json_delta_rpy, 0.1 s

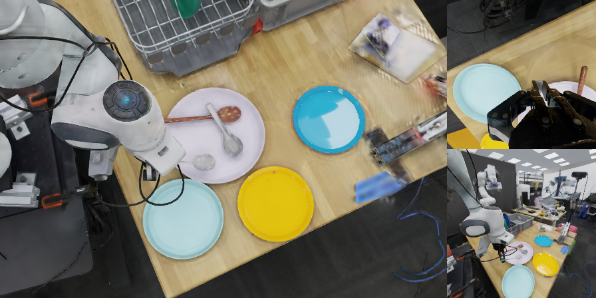R 363 -93 79, -1 0 -100, 23 97 0, 15. Camera 440 -396 1073, 7 28 -96, 97 -25 0

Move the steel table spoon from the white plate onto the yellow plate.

{"arm": {"grip": 0.00}}
